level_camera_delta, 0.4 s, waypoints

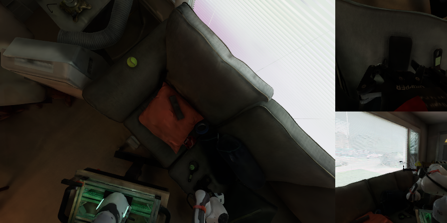R 282 1115 -521, -9 99 8, -74 -12 66, 89. Camera 1133, 0 100 7, 100 0 0

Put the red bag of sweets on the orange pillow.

R501428508500500500500
